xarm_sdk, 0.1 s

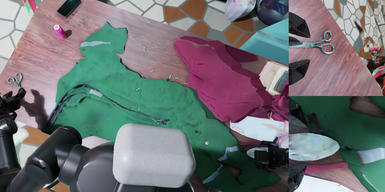R 272 -592 20, -1 -1 -100, 95 31 -1, 83. L 107 752 68, 53 47 -70, 67 -75 0, 51. Camera 137 23 1185, 17 7 -98, 37 -93 0
right.set_servo_cartesian([272.5, -591.6, 19.7, -179.4, 0.3, 107.8])
right.set_gripper_position(764)
left.set_servo_cartesian([106.5, 751.7, 67.6, -179.8, -45.3, 41.6])
left.set_gripper_position(467)

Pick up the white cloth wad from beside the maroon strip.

right.set_servo_cartesian([273.5, -588.7, 18.6, -179.7, 0.0, 107.8])
right.set_gripper_position(753)
left.set_servo_cartesian([109.9, 742.7, 85.9, -180.3, -45.0, 41.9])
left.set_gripper_position(645)
